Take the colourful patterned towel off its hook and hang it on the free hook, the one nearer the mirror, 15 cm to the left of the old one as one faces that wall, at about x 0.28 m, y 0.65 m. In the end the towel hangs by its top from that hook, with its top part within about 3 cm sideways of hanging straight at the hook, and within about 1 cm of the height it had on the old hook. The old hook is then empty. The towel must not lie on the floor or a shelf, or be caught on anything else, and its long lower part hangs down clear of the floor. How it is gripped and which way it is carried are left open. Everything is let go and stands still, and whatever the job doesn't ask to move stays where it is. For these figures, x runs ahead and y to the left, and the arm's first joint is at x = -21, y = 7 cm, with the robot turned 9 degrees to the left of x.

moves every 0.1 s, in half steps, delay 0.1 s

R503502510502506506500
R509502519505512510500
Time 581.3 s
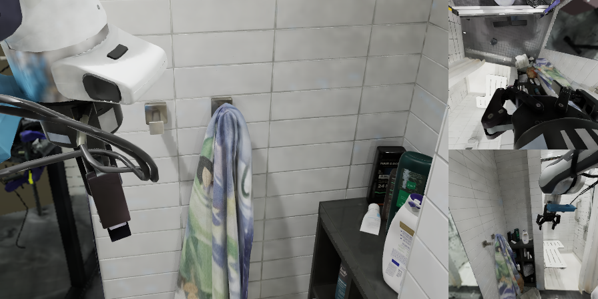C529 R469581356507598517460487591084e364527280

R517506541508522521500
R525504562514532529500
R540502581515536533500
R549504592515536533500
R548502580512528527500
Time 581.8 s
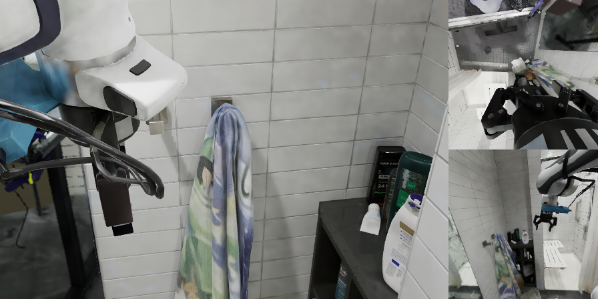C529 R470584364498598522476478595084e370524284

R548502582512528527500
R545500588512530527500
R538496575512528523500
R540496581512528525500
R539498589512530527500
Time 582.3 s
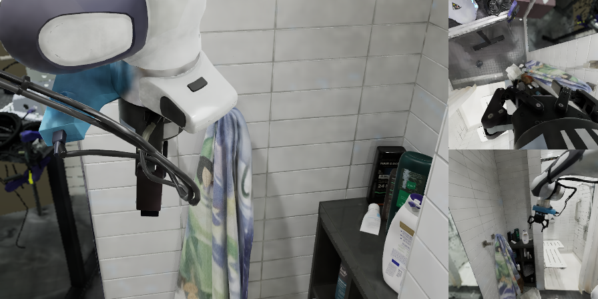C529 R477586377486595529497470595084e384518293

R534496579510526523500
R538500585510528525500
R539502593512530525500
R534498581512526523500
R535500587512528523500
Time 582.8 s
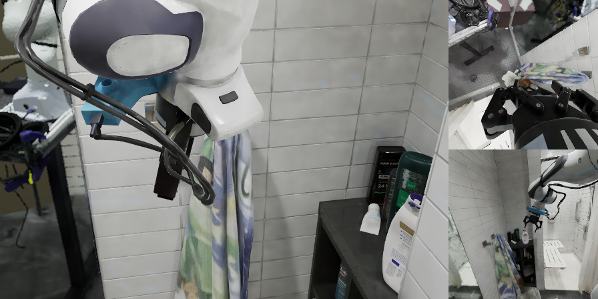C529 R482588390478590538518465592084e395517300

R535502593512530527500
R530498583510526523500
R531502589512528525500
R535502595514530525500
R530500585512526523500
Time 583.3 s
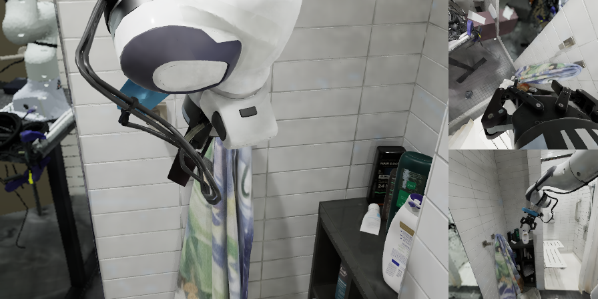C529 R487591403472583548538464585084e405517306

R531502589512526523500
R533502595512530527500
R528500584510526523500
R529502590510528525500
R531504597512530525500
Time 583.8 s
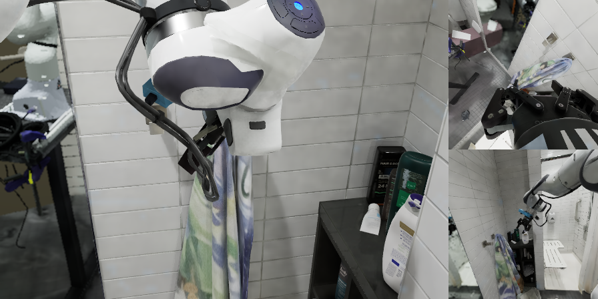C529 R492593417470576558556466575084e414519312

R527500586512526523500
R527504590512528523500
R529506594514530527500
R526502584512526523500
R527504590512526525500
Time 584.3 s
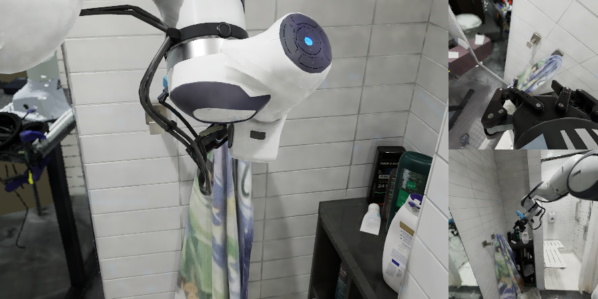C529 R496596431470567568573471562084e421522318

R529506596512530527500
R525502586510526523500
R525506590512528523500
R527506596514530525500
R524502584512526523500
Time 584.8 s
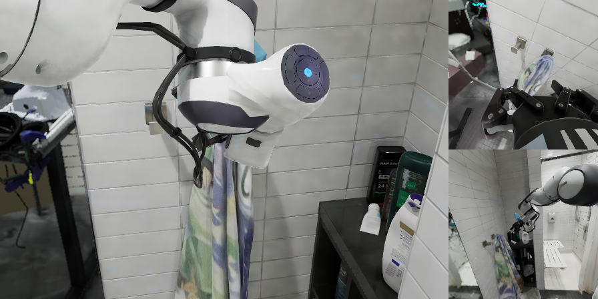C529 R499599445472559576585479548084e427526324

R522506582510526523500
R520504576510526523500
R521500572510526521500
R516498557509520517500
R514496551509518517500
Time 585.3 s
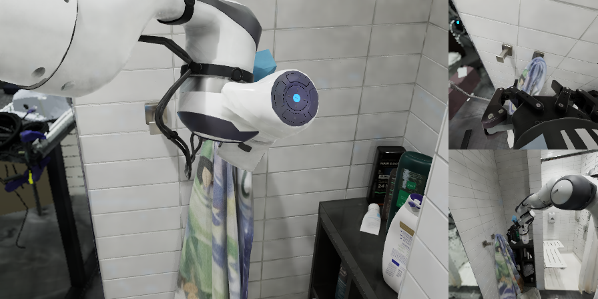C529 R502603456477551583594489533084e432530329

R513492543509516515500
R513492541509516515500
R513492537507516513500
R511492537507514511500
R510490531505512508500
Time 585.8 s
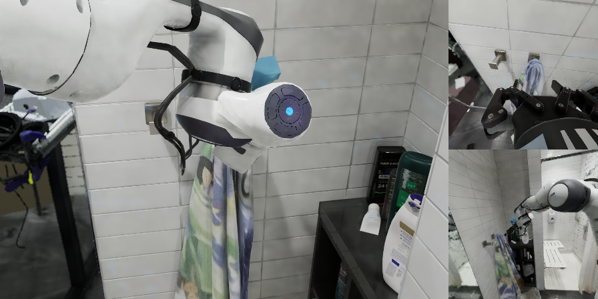C529 R503604462480547586597495525084e433532331

R508490531507512509500
R510492531507512511500
R508492527507512509500
R508492523506510506500
R509490519504506504500
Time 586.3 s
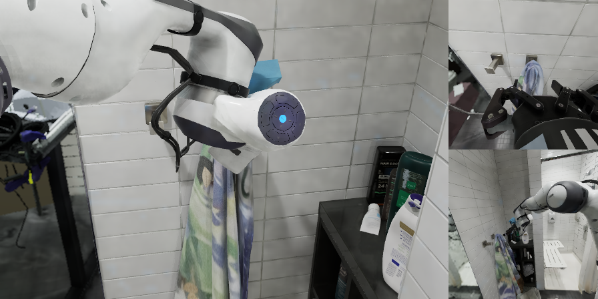C529 R503604465482544588598499520084e434532333

R507488517504504502500
R507486517504504502500
R507488515
R505490512
R503494510
